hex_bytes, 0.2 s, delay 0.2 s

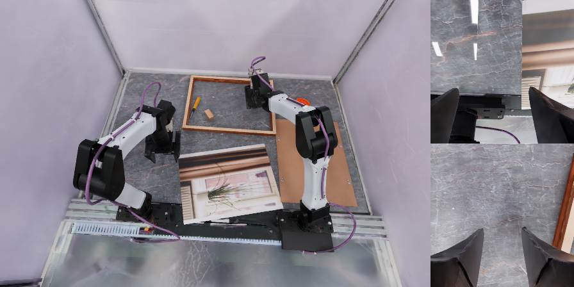R 188 838 678, -4 70 72, 99 -8 14, 44. L -189 818 376, -1 100 1, 100 1 4, 80. Camera 910, 1 88 48, 100 -1 0

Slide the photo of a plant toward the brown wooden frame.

83C5C983C8F57857136926659108BA8008135FB0B8
